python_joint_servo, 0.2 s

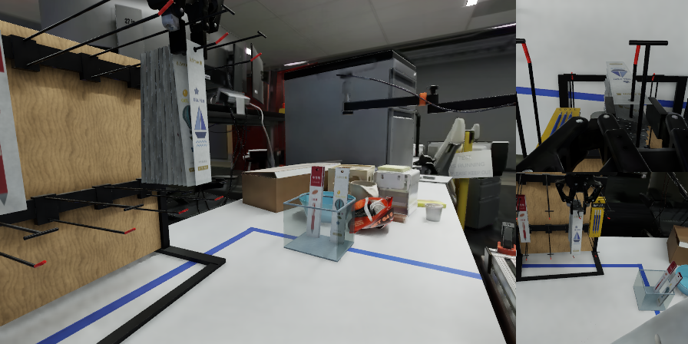R joints 15 -14 2 -123 0 109 12, 459 144 384, -1 0 -100, -9 100 0, 33. Camera 191 398 267, 54 -83 -13, -84 -54 -2
arm.servo_j([0.264, -0.246, 0.042, -2.146, -0.008, 1.897, 0.214])
arm.gripper.move(0.033)

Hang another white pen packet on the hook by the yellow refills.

arm.servo_j([0.265, -0.250, 0.042, -2.152, -0.006, 1.908, 0.214])
arm.gripper.move(0.053)
